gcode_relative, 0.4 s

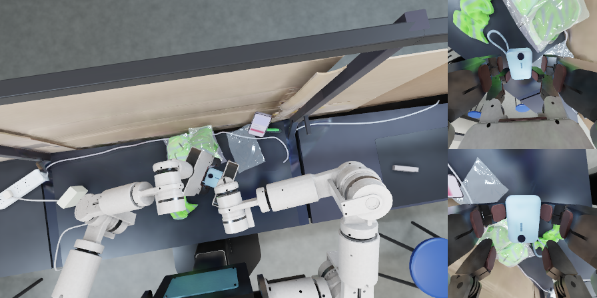R 361 -119 140, 1 0 -100, -85 53 -1, 56. L 396 -67 196, -10 -21 -97, 82 -57 4, 101. Camera 398 -116 1446, 7 -2 -100, -17 -99 0

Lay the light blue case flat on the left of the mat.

T1 G91 G1 X0.0 Y0.0 Z0.0 A0.0 B0.0 C0.0 S30.2
T2 G91 G1 X-7.8 Y-4.8 Z2.0 A-0.6 B1.0 C2.7 S100.8
